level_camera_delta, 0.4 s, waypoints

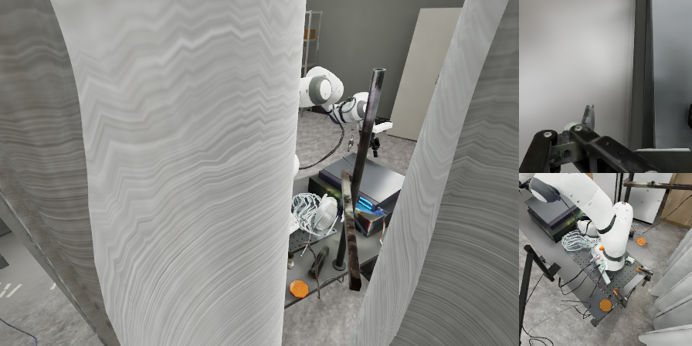R 592 642 1202, 23 91 -35, -83 0 -56, 87. Camera 805, 0 52 86, 100 0 0

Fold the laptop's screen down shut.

R503525506500501500501
